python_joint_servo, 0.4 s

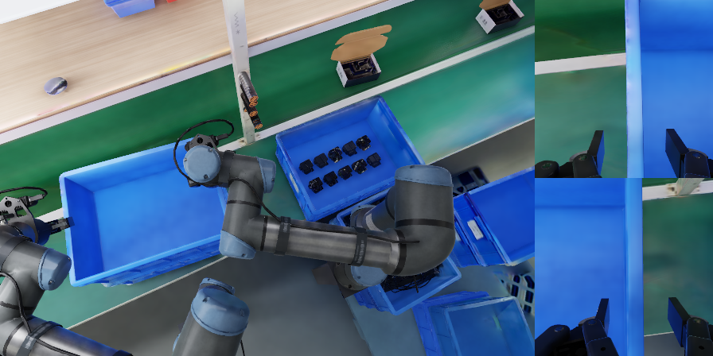R joints -31 -91 -85 -88 78 63, 426 49 381, 23 -2 -97, -8 -100 0, 53. L joints -43 -79 -99 -78 74 49, 468 512 381, 36 -3 -93, -8 -100 0, 53. Camera 91 20 1270, 29 -12 -95, -39 -92 0
right.servo_j([-0.534, -1.587, -1.491, -1.532, 1.362, 1.097])
right.gripper.move(0.053)
left.servo_j([-0.746, -1.386, -1.730, -1.361, 1.291, 0.862])
left.gripper.move(0.053)

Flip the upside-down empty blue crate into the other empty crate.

right.servo_j([-0.550, -1.597, -1.515, -1.504, 1.390, 1.083])
right.gripper.move(0.052)
left.servo_j([-0.753, -1.396, -1.756, -1.336, 1.304, 0.858])
left.gripper.move(0.052)
